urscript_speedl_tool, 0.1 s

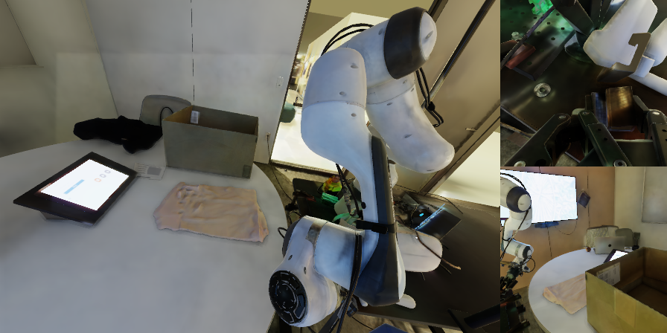R 344 499 226, 71 61 35, 44 0 -90, 43. Camera 513, 8 52 85, 99 -15 0

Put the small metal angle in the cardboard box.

speedl(in_tool([0.006, -0.005, -0.129, -0.02, 0.00, 0.02]), a=5)
rq_move(249)
